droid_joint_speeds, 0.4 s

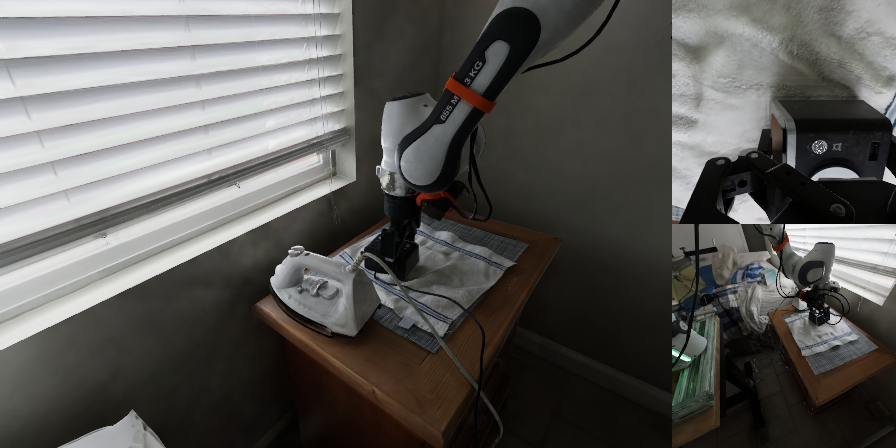R joints -3 51 1 -101 -4 152 -5, 634 -12 39, 0 0 -100, -12 99 0, 87. Camera 317 550 482, 58 -65 -48, -76 -65 -5

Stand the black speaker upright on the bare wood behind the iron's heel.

[0.00, 0.00, 0.00, 0.00, 0.00, 0.00, 0.00, 0.04]
